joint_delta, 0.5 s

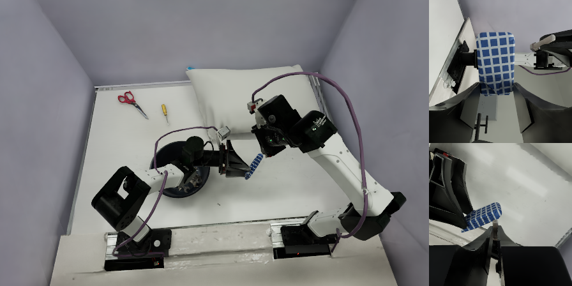R joints 39 83 101 -79 4 7, 229 -122 283, 42 25 -87, 52 -85 0, 8. L joints -42 94 42 46 51 -84, 191 -68 204, -5 -100 -5, -2 -5 100, 51. Camera -111 41 969, 47 -1 -88, -3 -100 -1

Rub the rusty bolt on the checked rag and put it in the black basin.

R499499500502493500493 L474512560451483494460
